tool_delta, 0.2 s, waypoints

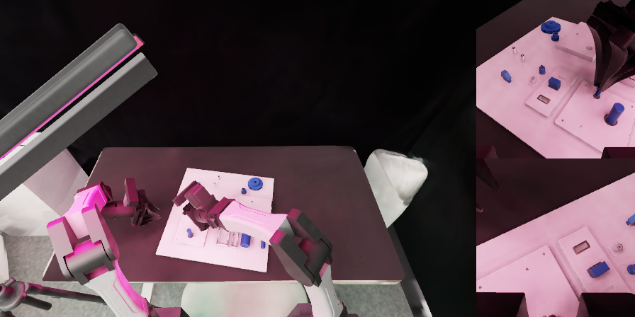R -141 829 406, -50 77 40, 62 -1 79, 9. L -296 806 428, 81 48 35, 40 0 -92, 28. Camera 882, -1 76 65, 100 1 0

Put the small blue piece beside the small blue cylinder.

R497499500500500500491 L500500500501500501500
